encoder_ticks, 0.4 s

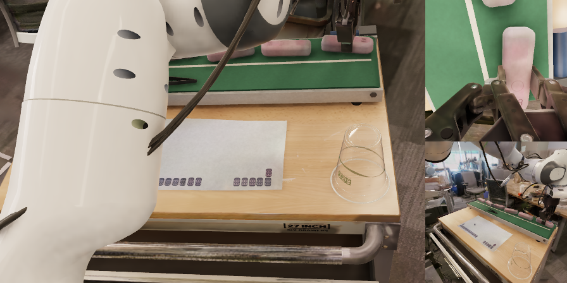R joints -5 53 -20 -68 19 119 75, 725 -226 61, -1 0 -100, 99 -17 -1, 30. Camera -120 -195 697, 66 22 -72, 15 -98 -16
1991,2653,1826,1279,2259,3400,2901,30

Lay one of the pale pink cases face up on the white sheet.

1992,2628,1822,1285,2250,3371,2906,0
